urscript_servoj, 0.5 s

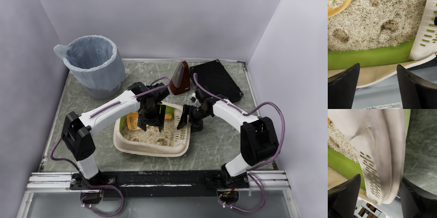R joints 20 89 56 -42 -29 30, 229 -116 86, 4 53 -85, -8 -84 -53, 60. L joints -49 100 92 -73 1 -43, 196 36 160, 9 -13 -99, -12 -98 12, 64. Camera -177 8 946, 52 -3 -86, -1 -100 2
servoj([0.3524, 1.5621, 0.9840, -0.7301, -0.5096, 0.5290]) # right
rq_move(80) # right
servoj([-0.8617, 1.7504, 1.6143, -1.2766, 0.0150, -0.7420]) # left
rq_move(69) # left

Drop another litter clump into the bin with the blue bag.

rq_move(195) # right
servoj([-0.9245, 1.8321, 1.4847, -1.1433, 0.0705, -0.8101]) # left
rq_move(66) # left
